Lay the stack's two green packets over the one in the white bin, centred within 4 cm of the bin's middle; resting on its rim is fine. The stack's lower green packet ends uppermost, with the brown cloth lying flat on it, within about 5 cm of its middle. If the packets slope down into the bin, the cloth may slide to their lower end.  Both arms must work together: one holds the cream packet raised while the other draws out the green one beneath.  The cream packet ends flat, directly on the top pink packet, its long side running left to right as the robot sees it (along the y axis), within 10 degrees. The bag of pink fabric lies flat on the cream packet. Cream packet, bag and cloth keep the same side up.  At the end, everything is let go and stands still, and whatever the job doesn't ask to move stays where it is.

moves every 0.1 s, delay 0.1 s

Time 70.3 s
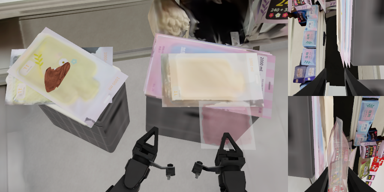C569 R557753323497514599499401514025e615721228 L508762326541501591499600499028e434737234

R495505536 L486471490
R495505537 L484470492
R497504526 L488475496
R498504526498501500500 L489477497
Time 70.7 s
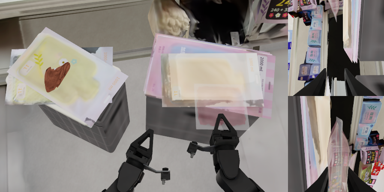C569 R554753336497513599499401513025e610723238 L504754323542501591500600499028e427735230

R496507531 L488479496
R495501540 L485477495
R496500528 L488482497
R500506521 L493488499
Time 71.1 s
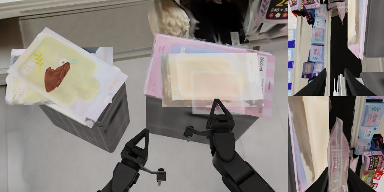C569 R552753348496514599499401514025e606724246 L501749321542500591500600500028e423734228

R500511519 L495493499
R499508522 L495495500
R498503520 L495495500
R500507515 L495495500
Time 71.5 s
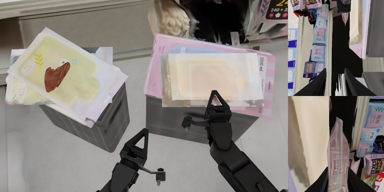C569 R551755355496515599498401515025e602724251 L501747321542500591500600500028e423734228

R502509511 L495495500
R501509509 L496497500
R501506508 L498499500
R501504507493501501524
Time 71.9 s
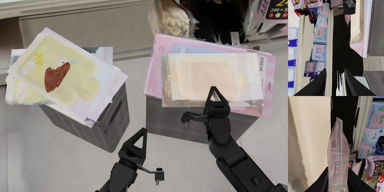C569 R551757359497515599498401515025e599724255 L500747321541499591501600501028e422733227

R500504507487501500524
R500494508487501500513
R500495505484501500500
R502496503485500500500
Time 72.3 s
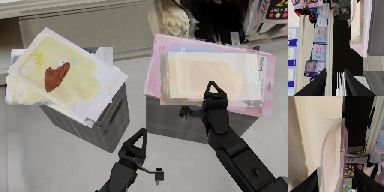C569 R550760361498536593499407536048e599723259 L500746321541499591501600501028e422733227

R505495504487500500500
R507496504493501500500
R507495504
R507500500
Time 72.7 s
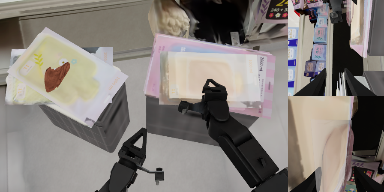C569 R549759362496550587499413550048e600720262 L500746321541499591501600501028e422733227

R507500500
R507500500
R506500500
R503501500
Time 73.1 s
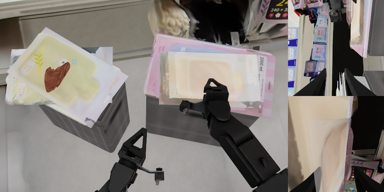C569 R550759362497549587499413549048e601720262 L500746321541499591501600501028e422733227

R500501499
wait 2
R500501496
R500501493
R501501486
